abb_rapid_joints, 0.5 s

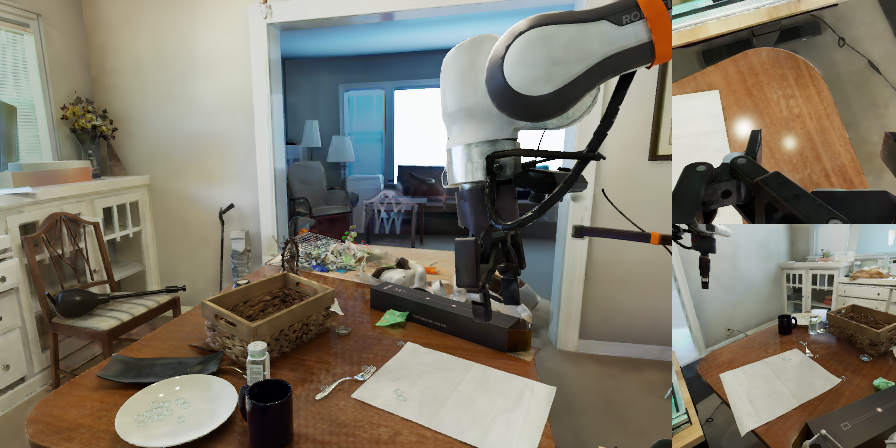R joints -4 -46 -2 -153 5 98 10, 265 -4 309, -18 12 -98, 29 95 7, 84. Camera 217 545 533, 45 -87 -20, -89 -46 -1
MoveAbsJ [-4.2,-45.6,-1.7,-153.0,4.5,97.6,9.6], vmax, fine, tool0;
g_MoveTo 84.0;

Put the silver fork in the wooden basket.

MoveAbsJ [-7.5,-35.8,-1.1,-150.7,3.9,106.4,19.3], vmax, fine, tool0;
g_MoveTo 79.3;
